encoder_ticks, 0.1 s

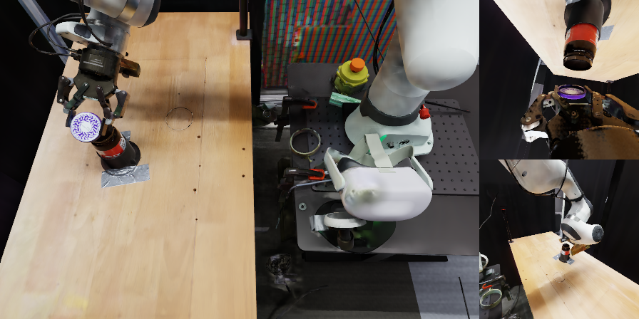R joints -12 32 8 -104 70 118 -144, 671 139 186, 19 86 -48, -98 10 -19, 66. Camera 315 471 743, 4 -45 -89, -100 -7 -1
1909,2411,2141,866,2847,3386,414,66

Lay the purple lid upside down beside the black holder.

1983,2331,2120,809,2748,3507,431,26
